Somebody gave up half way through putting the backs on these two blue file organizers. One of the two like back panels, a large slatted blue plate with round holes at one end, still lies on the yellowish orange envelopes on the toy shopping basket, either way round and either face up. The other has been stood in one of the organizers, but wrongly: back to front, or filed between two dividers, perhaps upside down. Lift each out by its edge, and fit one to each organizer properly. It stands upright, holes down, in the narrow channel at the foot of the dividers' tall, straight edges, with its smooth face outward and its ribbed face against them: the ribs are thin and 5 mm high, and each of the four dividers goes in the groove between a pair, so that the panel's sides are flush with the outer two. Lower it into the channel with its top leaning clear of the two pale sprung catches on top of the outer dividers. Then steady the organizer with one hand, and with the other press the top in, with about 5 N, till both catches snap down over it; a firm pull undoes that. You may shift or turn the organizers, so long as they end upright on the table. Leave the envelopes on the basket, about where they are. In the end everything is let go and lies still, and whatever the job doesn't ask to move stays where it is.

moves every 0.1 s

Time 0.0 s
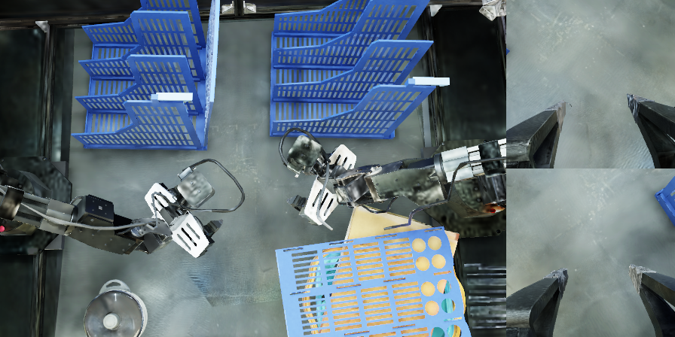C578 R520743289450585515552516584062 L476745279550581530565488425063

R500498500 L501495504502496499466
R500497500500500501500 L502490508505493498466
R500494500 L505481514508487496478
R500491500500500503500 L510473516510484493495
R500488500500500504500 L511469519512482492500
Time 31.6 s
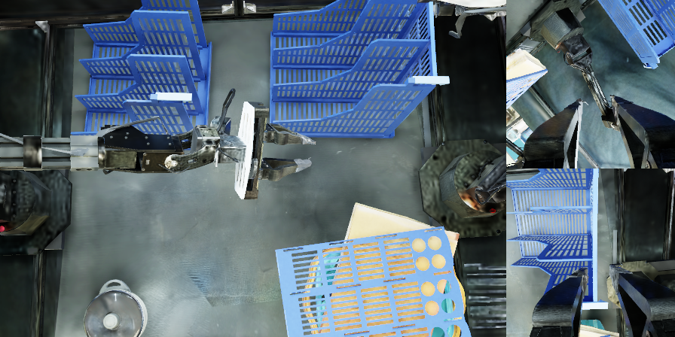C578 R572670343501597525600500496021 L522696294594534509513443581028

R500507499499501498500 L481521468518499498500
R500508499 L482520467517497499500
R500508499 L482519467517497500500
R500508499 L482519466517497501500
R500508499 L482519467518496502500
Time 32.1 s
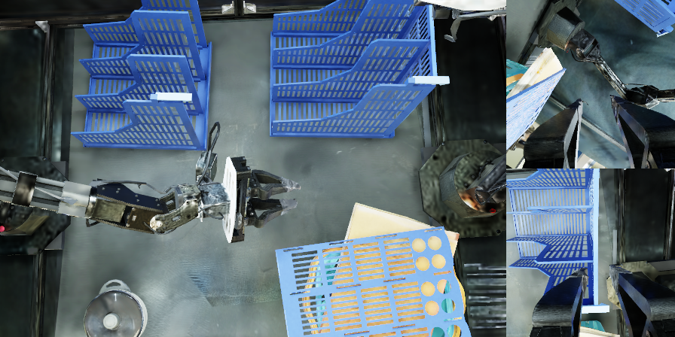C578 R572673343502597524600499496021 L516701277594526520509422562028

R500509499498500499500 L483521467519496503500
R500508498 L484525466519496504500
R501508499 L485525465519496504500
R501507499 L485524466520496504500
R501507499 L486522465520496504500
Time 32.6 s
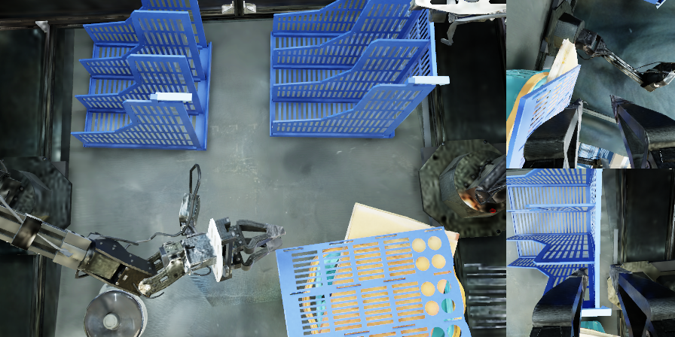C578 R571675343502597523600499496021 L510706261592522532509408538028

R502507499 L488518465520495504500
R501506499 L489517464520495504500
R501506500 L489517463520495503500
R501504500 L491518464520495503500
R501503499 L492517464521495503500
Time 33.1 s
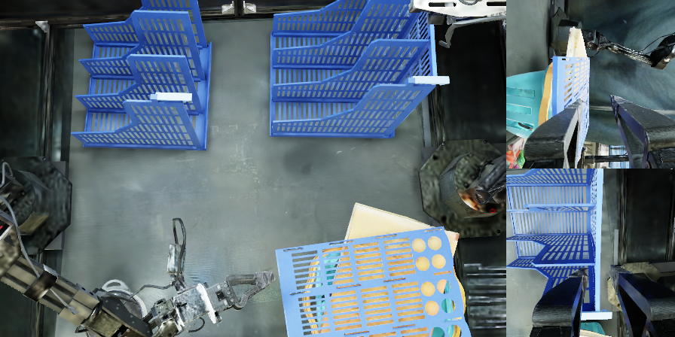C578 R571677343502597523600499497021 L505711245589514543511401510028

R502502499 L493519463521495504500
R501503499 L495519464521495503500
R501503499 L497515477514497502500
R501502499 L499514480512497502500
L501514481513497502500
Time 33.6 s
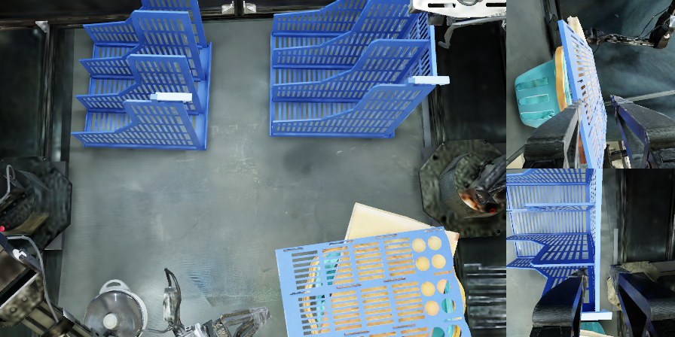C578 R571677342502597523600499496021 L504717232586507551515402488028

L501515480514497502500
L500511485509499501500
L500509488508499501500
L501509490508499501500
L502509491508499501500
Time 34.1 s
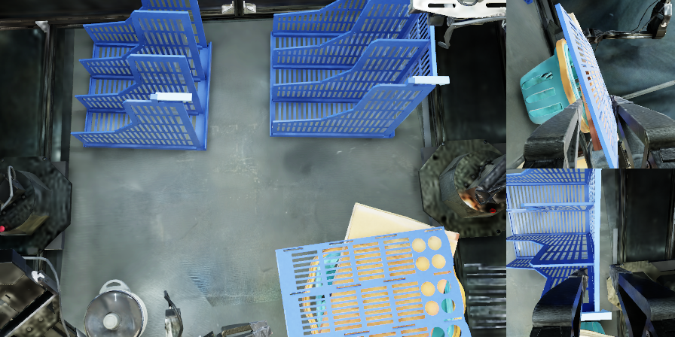C578 R572677342502597523600498496021 L504720225584501554517404476028

L501509491507500501500
L501508492506500501500
L501506492506500501500
L501506493506499501500
L501507493506499501500
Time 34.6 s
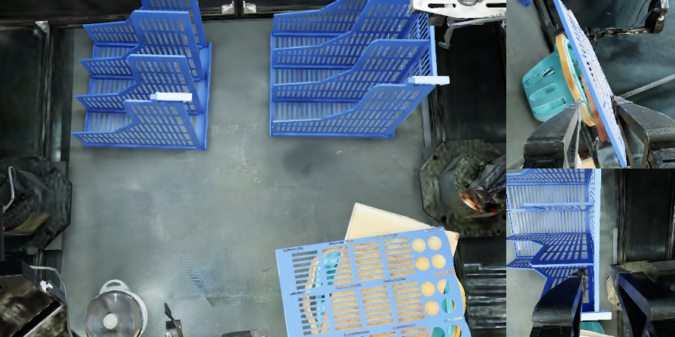C578 R572677342503597523600498496021 L504722222583499556519406470028

L501505495504500500500
L501504498503500500500
L501502501
L501502500
L502503500
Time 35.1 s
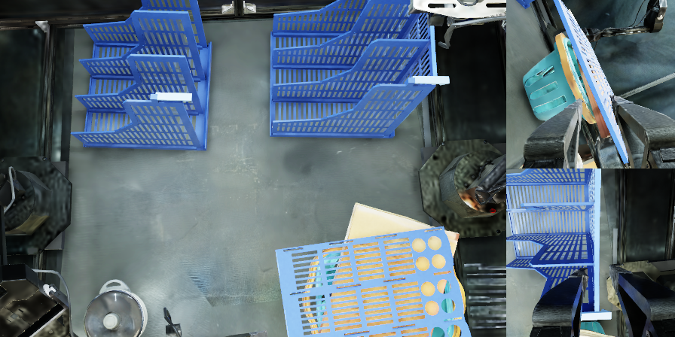C578 R572677342503597523600498496021 L504723221583498556519407469028

L502503500
L501502501
hold
hold
hold
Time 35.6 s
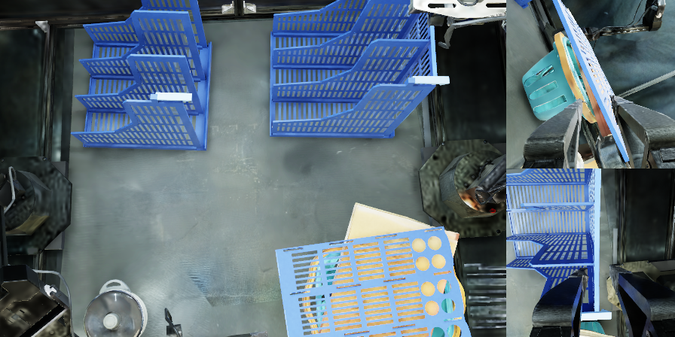C578 R572677342503597523600498496021 L504723221583497556518407468028

hold
L512501509494500497500
L524500517488500493500
L532500523484500490500
L534497527482499488500
L530496522482499488500
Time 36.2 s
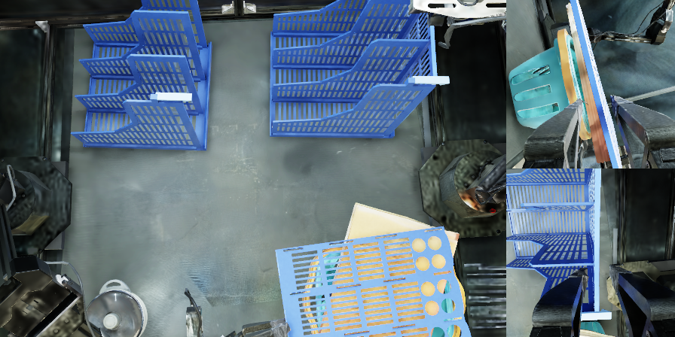C578 R572677342503597523600498496021 L513724227583498555507401486028

L526496517482500488500
L521496513488500492500
L517496511494500496500
L512497508498500498494
L509496506498499498494
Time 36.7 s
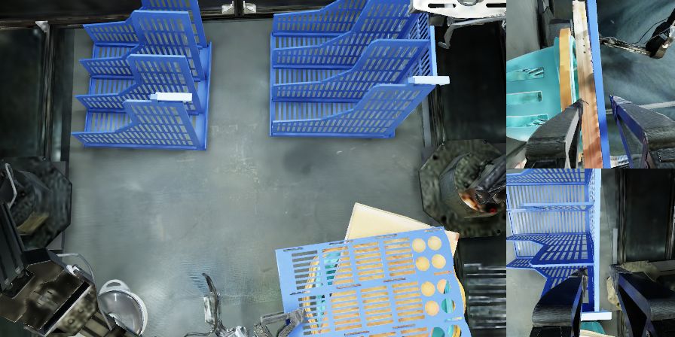C578 R572677342503597523600498496021 L520724232583498555500400497025

L505496504498499498474
L504496503498499498477
L503497503498499499490
L502501503
L502502503
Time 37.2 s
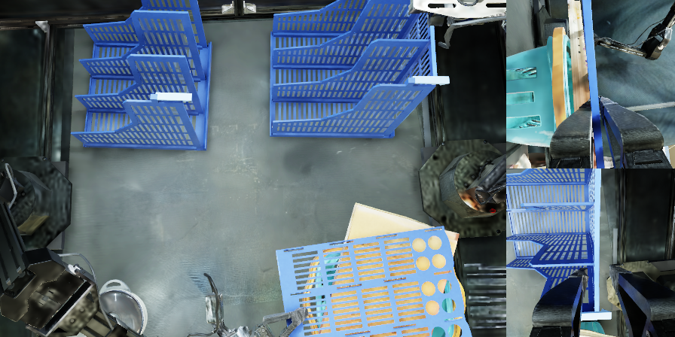C578 R572677342503597523600498496021 L521722232583496555497400498003

L502502503
R496500501500500501479 L501499503
R494499502500500503479 L501496503
R488499503499499505491 L501488503
R483499504499499507500 L501481504
